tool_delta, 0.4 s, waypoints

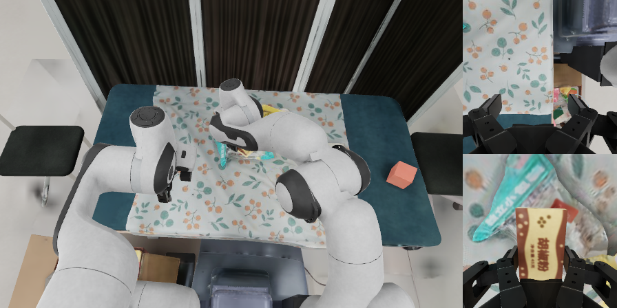R 51 1051 641, 13 99 -8, 69 -3 72, 53. L -169 819 353, -2 100 -4, -9 -4 -100, 85. Camera 1113, 1 87 49, 100 -1 0

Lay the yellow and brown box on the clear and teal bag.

R506504501496499503460
